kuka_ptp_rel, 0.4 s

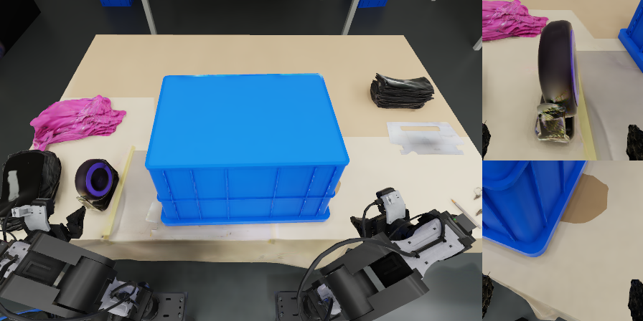R joints -65 80 56 -65 -48 -86, 211 -384 154, 69 29 -67, 37 -93 -2, 93. L joints 74 85 45 -20 66 57, 233 465 153, 93 -8 -35, -8 -100 2, 93. Camera -81 -23 849, 57 -1 -82, -1 -100 1

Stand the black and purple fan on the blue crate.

R: PTP_REL {A1 -0.10, A2 0.09, A3 -0.06, A4 0.05, A5 -0.11, A6 -0.08}
R: GRIP(93.9)
L: PTP_REL {A1 0.03, A2 0.17, A3 -0.28, A4 0.69, A5 0.13, A6 -0.04}
L: GRIP(93.8)
